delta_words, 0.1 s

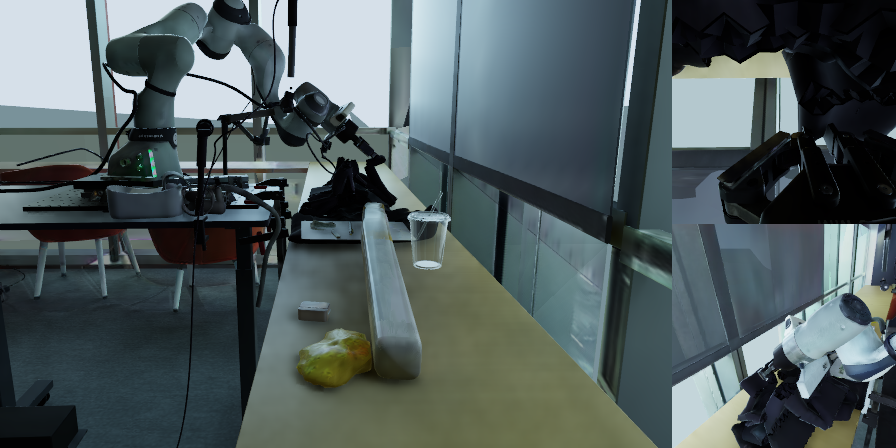R 139 184 1834, 75 66 1, -2 1 100, 19. Camera 365, 0 22 98, 100 0 0

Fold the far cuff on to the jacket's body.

R left 7 up 2 near 4 tipaway 1 tipright 2 close 19
